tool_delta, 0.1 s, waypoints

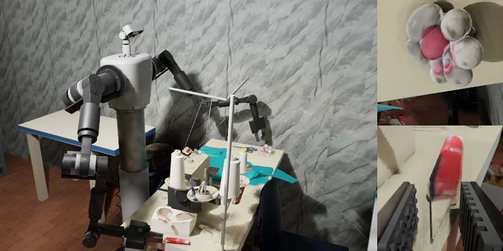R -126 965 1208, 98 20 2, 2 -1 -100, 22. L 501 881 2156, 25 94 -22, 65 0 76, 80. Camera 984, 0 34 94, 100 0 0

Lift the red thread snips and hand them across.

R501500503500500500478 L499501467500499501500
